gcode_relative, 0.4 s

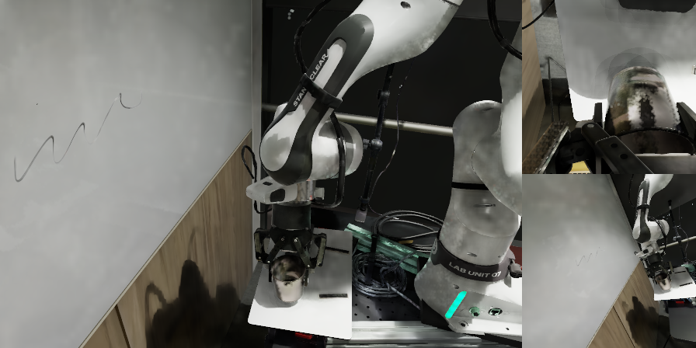R 321 102 107, -9 38 -92, -99 -11 5, 66. Camera 228 593 683, 25 -80 -55, -96 -29 0

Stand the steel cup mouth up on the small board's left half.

G91 G1 X0.5 Y0.0 Z-5.1 A1.5 B0.2 C-0.2 S26.5
